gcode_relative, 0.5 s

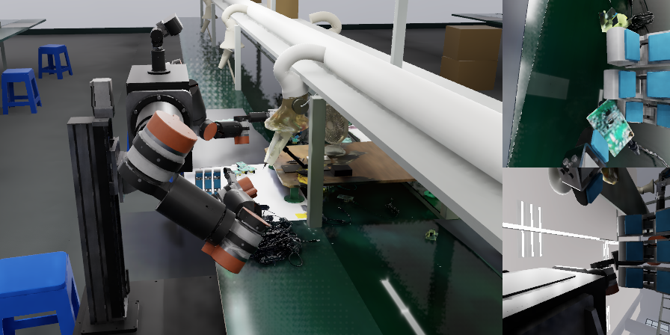R 192 34 167, 9 48 87, 57 -74 35, 36, tips -99 -64 137, -99 -111 135, -74 -129 133, -48 -145 129. L 601 768 33, 4 9 -100, 74 66 9, 8, tips -98 73 131, -96 110 133, -53 95 103, -27 108 92. Camera 42 -1768 838, 13 93 -34, 99 -14 0

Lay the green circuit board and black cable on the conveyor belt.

T1 G91 G1 X0.0 Y0.0 Z0.0 A0.0 B0.0 C0.0 S37.8
T2 G91 G1 X0.0 Y0.6 Z-5.9 A0.0 B0.0 C0.0 S6.9
